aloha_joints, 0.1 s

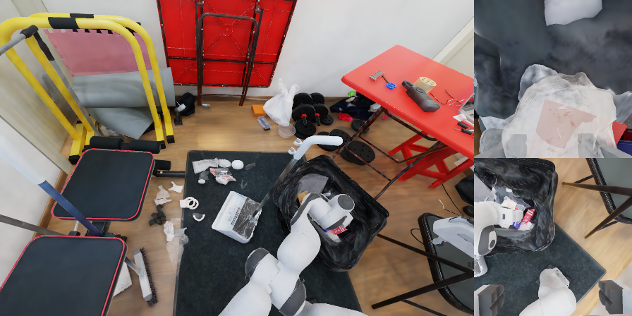R joints -21 -39 -16 -97 -11 60 56, 152 -472 694, 0 0 -100, -76 -64 0, 78. L joints -49 54 -15 -58 12 131 46, 442 -470 236, 14 -31 -94, -90 -44 1, 40. Camera 177 237 1203, 56 -21 -80, -17 -98 13
[-0.863, 0.948, -0.264, -1.013, 0.211, 2.289, 0.809, 0.51, -0.365, -0.681, -0.272, -1.698, -0.196, 1.047, 0.981, 1.00]

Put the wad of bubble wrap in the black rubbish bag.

[-0.862, 0.983, -0.265, -0.957, 0.216, 2.295, 0.839, 0.89, -0.365, -0.681, -0.272, -1.698, -0.196, 1.047, 0.981, 1.00]
